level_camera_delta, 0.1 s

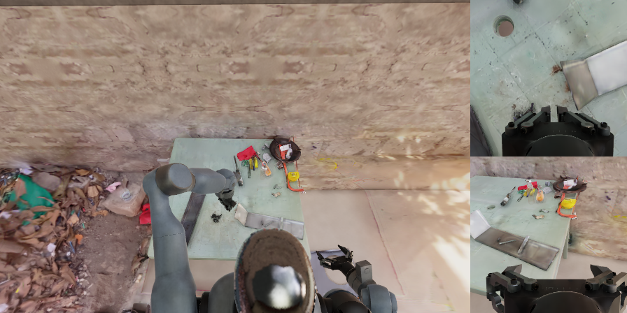R 386 1080 372, -22 59 78, 97 4 24, 103. L -48 1170 603, 2 100 2, 81 0 -59, 11. Camera 1256, -1 77 64, 100 1 0

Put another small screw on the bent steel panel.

L487513502499505501499
